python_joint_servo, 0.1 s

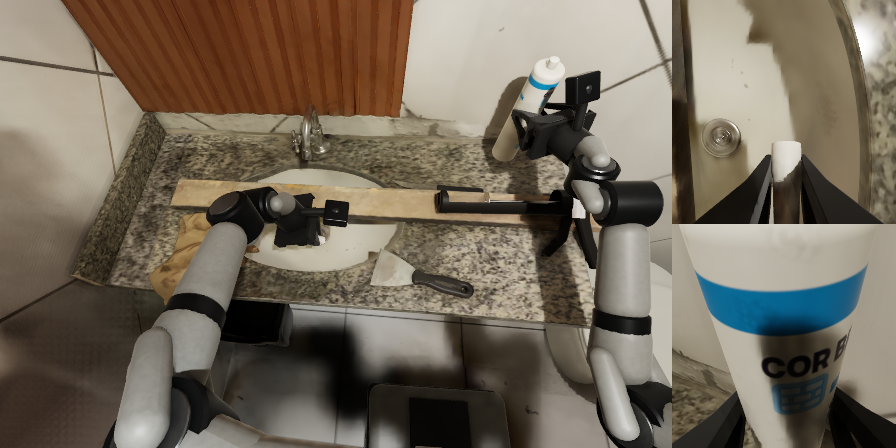R joints 2 -17 -11 -114 -26 43 -23, 683 -30 168, 90 34 -26, 35 -94 0, 47. L joints -33 72 -37 -86 4 -10 -71, 473 368 31, -2 -34 -94, -100 4 0, 16. Torso joints 700. Base. Camera 189 263 671, 44 9 -89, 6 -100 -7
right.servo_j([0.036, -0.304, -0.185, -1.989, -0.446, 0.754, -0.405])
right.gripper.move(0.047)
left.servo_j([-0.572, 1.250, -0.652, -1.507, 0.068, -0.178, -1.244])
left.gripper.move(0.016)
torso.move(0.700)
base.move(0.000, 0.000, 0.000)

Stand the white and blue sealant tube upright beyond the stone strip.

right.servo_j([0.045, -0.304, -0.185, -1.975, -0.443, 0.731, -0.405])
right.gripper.move(0.004)
left.servo_j([-0.538, 1.200, -0.636, -1.454, 0.024, -0.194, -1.227])
left.gripper.move(0.000)
